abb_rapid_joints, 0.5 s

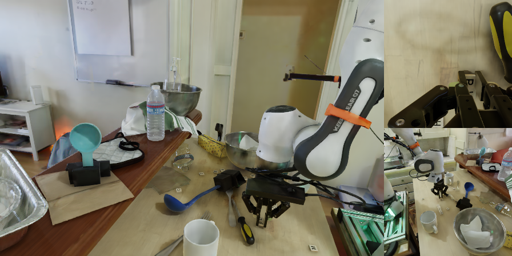R joints 8 -2 -12 -164 -2 162 86, 357 -23 19, 0 0 -100, 100 1 0, 18. Camera 416 598 514, 24 -91 -34, -96 -27 4
MoveAbsJ [8.1,-1.8,-12.3,-163.8,-1.5,162.5,86.4], vmax, fine, tool0;
g_MoveTo 17.5;

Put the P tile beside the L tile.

MoveAbsJ [8.2,-0.5,-12.4,-163.2,0.1,163.0,84.7], vmax, fine, tool0;
g_MoveTo 7.6;
